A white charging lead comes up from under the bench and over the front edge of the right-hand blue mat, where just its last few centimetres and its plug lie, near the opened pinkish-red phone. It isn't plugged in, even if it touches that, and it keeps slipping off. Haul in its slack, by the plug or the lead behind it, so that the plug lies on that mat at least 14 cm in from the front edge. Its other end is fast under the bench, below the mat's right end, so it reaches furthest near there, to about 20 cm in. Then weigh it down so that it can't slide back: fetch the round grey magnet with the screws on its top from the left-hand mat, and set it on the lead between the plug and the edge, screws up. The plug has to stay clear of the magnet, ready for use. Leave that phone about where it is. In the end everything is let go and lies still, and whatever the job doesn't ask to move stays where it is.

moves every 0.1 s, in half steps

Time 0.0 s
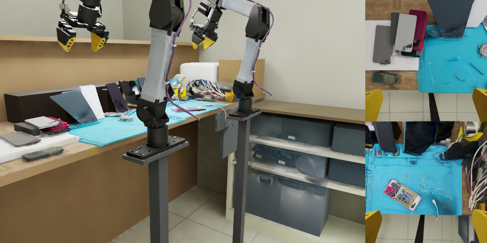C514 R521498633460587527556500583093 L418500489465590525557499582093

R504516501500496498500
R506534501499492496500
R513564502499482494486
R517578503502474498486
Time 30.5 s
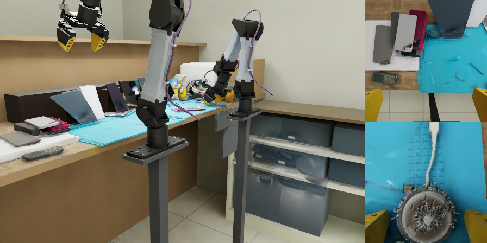C514 R539572648462588529561500579077 L418500489465590525557499582093

R501444496
R499414496
R490378502
R489364496
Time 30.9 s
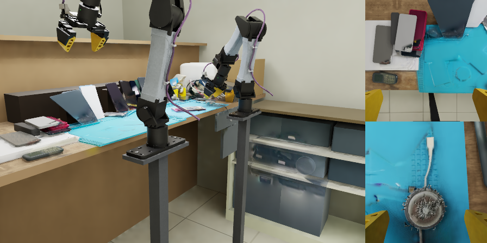C514 R538560650463588531561498580077 L418500489465590525557499582093

R491378484
R495396475490500500500
R500424469488502500500
R501440473490502500500
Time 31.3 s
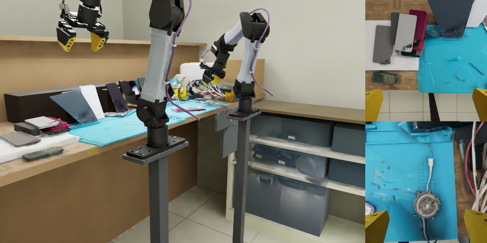C514 R536546650463588530560499580077 L418500489465590525557499582093

R502460477494502499500
R501468484
R502474489
R501472496
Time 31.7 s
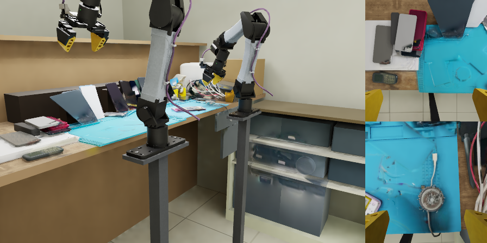C514 R536545647464590526560500580077 L418500489465590525557499582093

R500470498
R498470498503500505500
R498472500503500505500
R498484500
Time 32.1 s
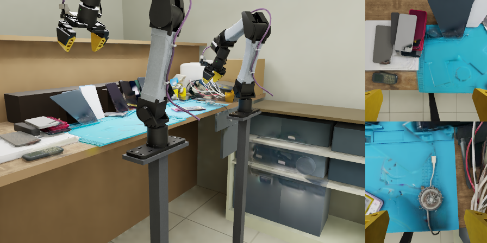C514 R536542647464589528561499580077 L418500489465590525557499582093

R500494500
R500500498
hold
hold
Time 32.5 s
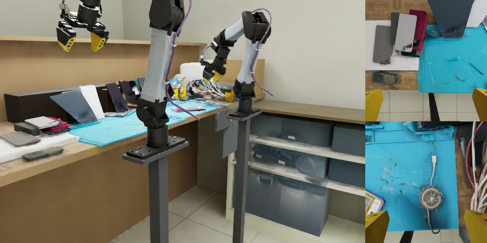C514 R536542647464589528561500580077 L418500489465590525557499582093

hold
hold
hold
hold
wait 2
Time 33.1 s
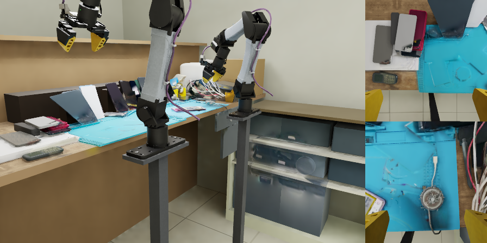C514 R536541647463589527560500580077 L418500489465590525557499582093

hold
hold
hold
hold
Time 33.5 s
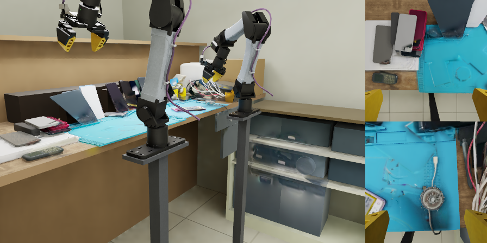C514 R536541647463589527560501580077 L418500489465590525557499582093

hold
